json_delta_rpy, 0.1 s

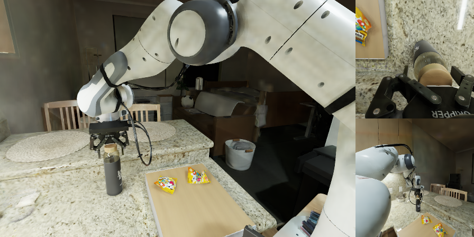R 698 251 60, 0 0 -100, 26 97 0, 89. Camera -4 403 443, 78 -55 -30, -57 -82 2

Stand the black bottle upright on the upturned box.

{"arm": {"grip": 0.96}}
